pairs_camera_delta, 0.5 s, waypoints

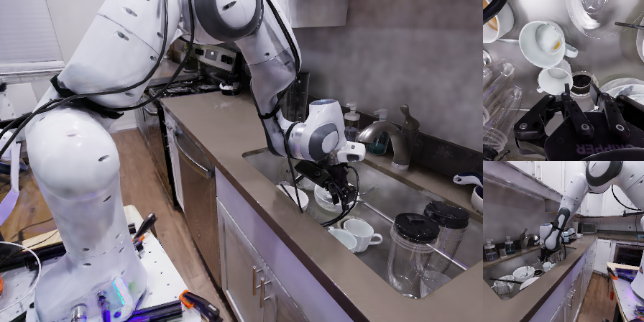R 316 136 882, 28 86 43, -36 -32 88, 41. Camera 471, -2 -89 -46

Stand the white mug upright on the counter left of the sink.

position x=+39 y=+77 z=+38 rotation rx=+0.2 ry=-0.4 rz=+0.2 grip=-1
